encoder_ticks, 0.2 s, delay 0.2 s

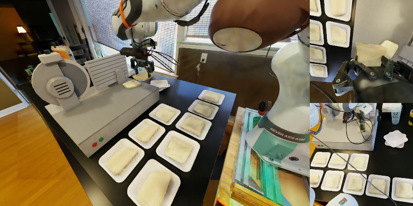R joints 60 56 -77 -99 58 107 51, 656 17 195, 2 -1 -100, 99 16 2, 84. Camera 198 494 473, 50 -63 -59, -80 -60 -4
2726,2689,1174,927,2705,3267,2624,84

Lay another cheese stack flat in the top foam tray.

2717,2684,1178,943,2690,3246,2628,83
